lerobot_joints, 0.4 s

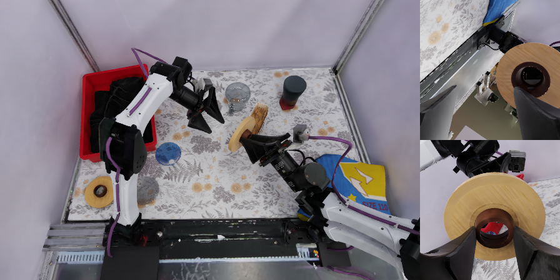R joints 43 51 12 53 6 32, 233 -79 263, 76 59 26, 62 -57 -53, 44. L joints -21 121 113 -75 57 -22, 309 21 225, -23 -79 -57, 4 -60 80, 67. Camera -110 27 892, 48 1 -88, -1 -100 -2
{"right_j1.pos": 43.2, "right_j2.pos": 50.8, "right_j3.pos": 11.6, "right_j4.pos": 53.3, "right_j5.pos": 5.6, "right_j6.pos": 32.4, "right_grip.pos": 51, "left_j1.pos": -21.4, "left_j2.pos": 120.9, "left_j3.pos": 113.4, "left_j4.pos": -75.1, "left_j5.pos": 56.6, "left_j6.pos": -21.8, "left_grip.pos": 77}

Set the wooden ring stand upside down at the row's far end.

{"right_j1.pos": 45.2, "right_j2.pos": 47.0, "right_j3.pos": 13.2, "right_j4.pos": 22.8, "right_j5.pos": 8.0, "right_j6.pos": 26.4, "right_grip.pos": 0, "left_j1.pos": -25.7, "left_j2.pos": 111.4, "left_j3.pos": 105.0, "left_j4.pos": -74.1, "left_j5.pos": 32.7, "left_j6.pos": -21.4, "left_grip.pos": 76}
